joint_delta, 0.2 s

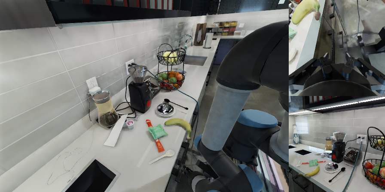R joints -133 -57 147 -164 -129 154, 199 183 -73, 31 -59 -75, -91 5 -41, 62. Camera 228 529 607, 43 -72 -55, -88 -47 -7

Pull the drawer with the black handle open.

R503514502478496506501
